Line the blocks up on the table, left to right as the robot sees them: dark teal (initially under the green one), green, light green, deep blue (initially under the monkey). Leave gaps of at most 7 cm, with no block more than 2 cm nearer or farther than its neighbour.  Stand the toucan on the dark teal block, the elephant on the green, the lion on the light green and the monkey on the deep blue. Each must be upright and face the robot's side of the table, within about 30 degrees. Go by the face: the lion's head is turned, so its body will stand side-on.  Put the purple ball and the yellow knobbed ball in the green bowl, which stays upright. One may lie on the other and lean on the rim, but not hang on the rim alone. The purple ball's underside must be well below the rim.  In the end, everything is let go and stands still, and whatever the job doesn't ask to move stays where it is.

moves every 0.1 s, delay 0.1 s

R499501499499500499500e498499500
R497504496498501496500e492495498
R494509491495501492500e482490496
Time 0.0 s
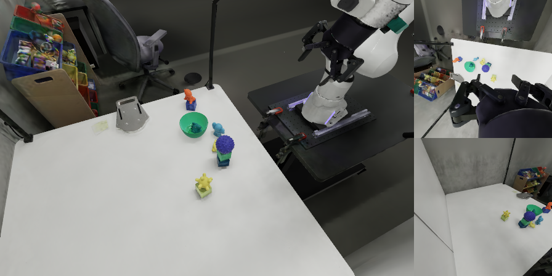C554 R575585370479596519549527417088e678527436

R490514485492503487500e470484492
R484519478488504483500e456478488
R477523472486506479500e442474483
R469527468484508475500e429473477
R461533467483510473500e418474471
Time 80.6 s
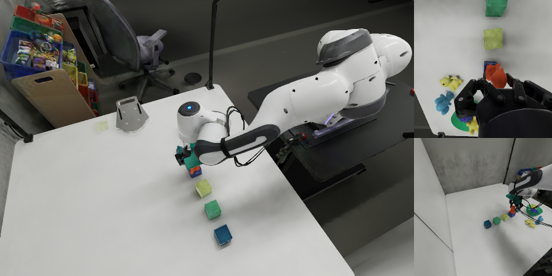C554 R488697361498600500409498458060e595576357

hold
hold
hold
hold
hold
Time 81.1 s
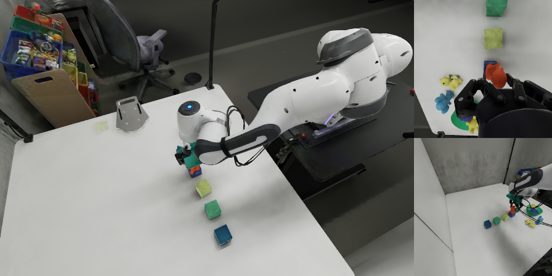C554 R488696361498600500409498458060e596576357

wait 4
R501492500
R501482500
R501467500
R502454501
R504441502
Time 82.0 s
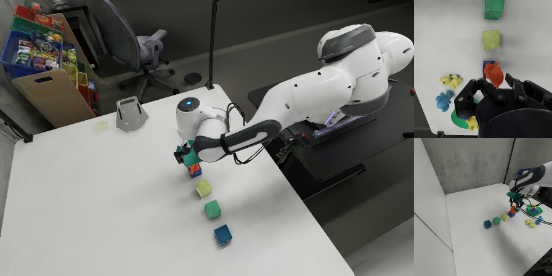C554 R487692360497600498409497458060e596573357

R507433502
R508436501
R509442501
R508457502502502499500
R507469502503503499500
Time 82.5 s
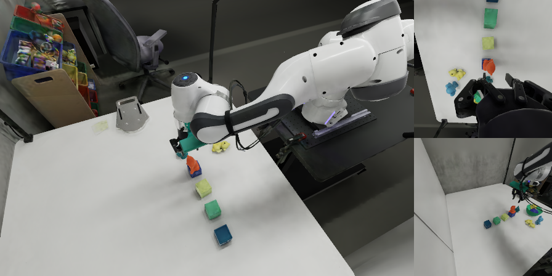C554 R487670360497600496411496455060e601562360

R506483503504503499500
R505492503504503499500
R504497502505503499500
R504498502505503499500
R503497502505503500500
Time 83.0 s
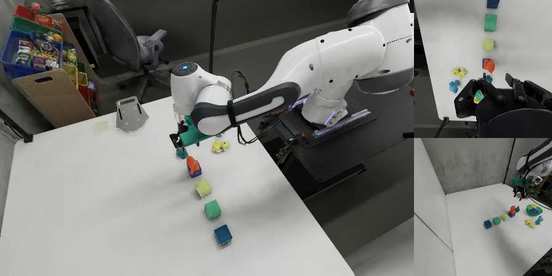C554 R488664360498600495411496456060e602558361

R502497502505503500500
R501497501504502500500
R500498501503501500500
hold
R499500502
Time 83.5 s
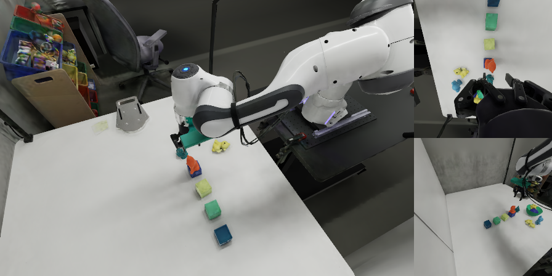C554 R489663360498600499410498457060e603558360

R498501502
R498501501
R498502501
R498502500
R498502500
R498501500
R498500499
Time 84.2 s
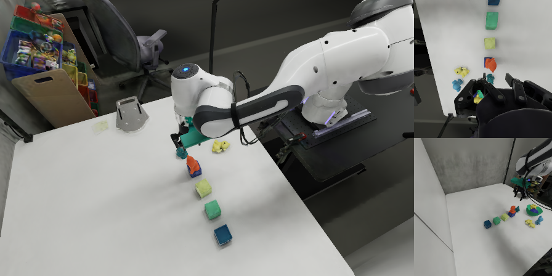C554 R489664361499600499410499457060e603558360

R498499499
R497503502e497501502
R495513511501497499500e488502506
R492528525503492497500e476504513
R488544538504487496500e463506522
R484554545503481495500e452507532
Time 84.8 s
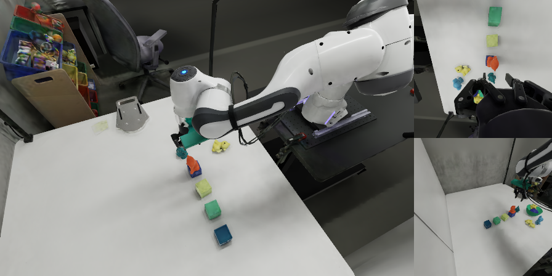C554 R489668365501600503411502455060e600560362

R480557546501477495500e446506542
R477553540498474496500e445504550
R474543530495472498500e449502556
R471530519492472501500e456498558
R469516509490473503500e464494557
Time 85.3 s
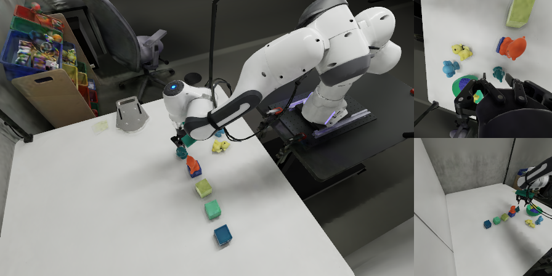C554 R483690384507599509426511433060e582564375

R469503501490475505500e473491553
R472495496490479506500e481490544
R479491493492484506500e490490532
R489491491494490504500e496491518
R496492490496493503500
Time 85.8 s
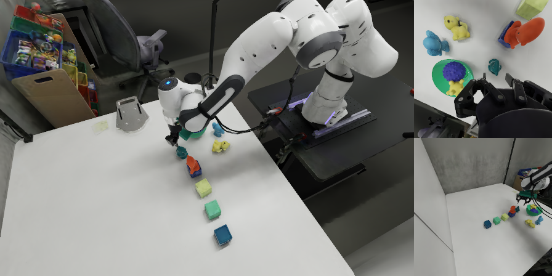C554 R472694389502600502443502418060e572564391

R500494489497495502500
R501495490498496502500
R501495492498496501500
R501495494498496501500
R502495495498497501500
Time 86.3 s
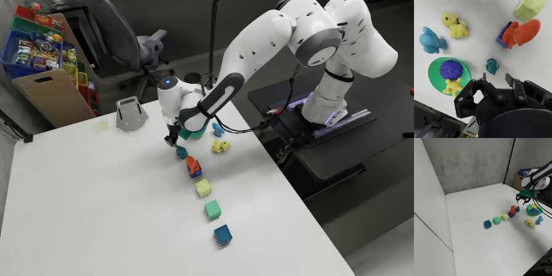C554 R471694387500600500446500416060e571564392

R502496498
R503497500
R504499502
R504500501
R503501501
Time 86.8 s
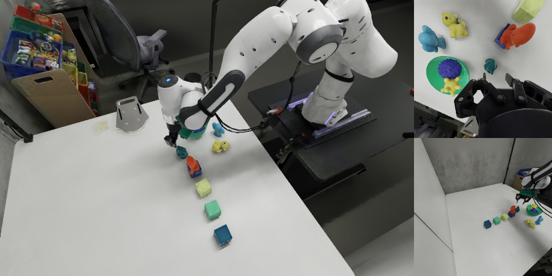C554 R471692386500600499448499415060e571563393

R502501500
hold
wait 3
R499509500
R499518500500502500500
R499531500
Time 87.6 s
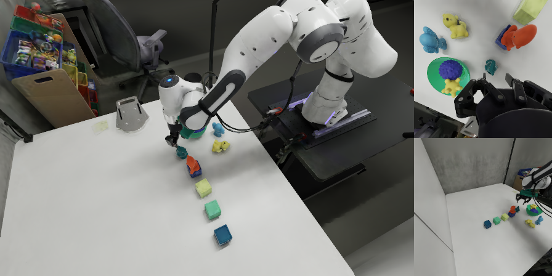C554 R472693387500600498448499415060e571563393

R497543500
R495548500
R493548500
R490541498
R488534497
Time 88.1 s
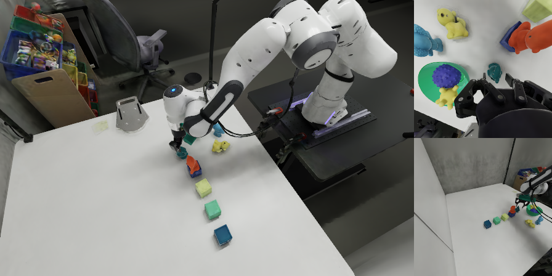C554 R475704387501600500448500415060e569568393

R487527496499503501500
R487523495499503501500
R488517495498503501500
R489514495498503501500
R490511496498503501500
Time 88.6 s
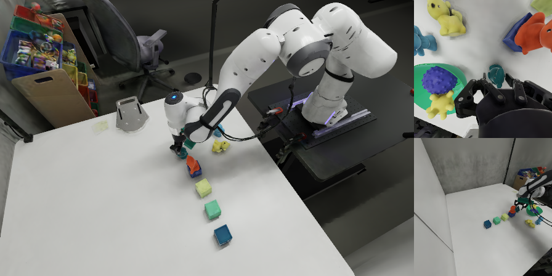C554 R474711387500600501449501414060e567573392

R490510496498503501500
R491508496498503501460
R491506496498503501460
R492506497499503501460
R492505497499502501460
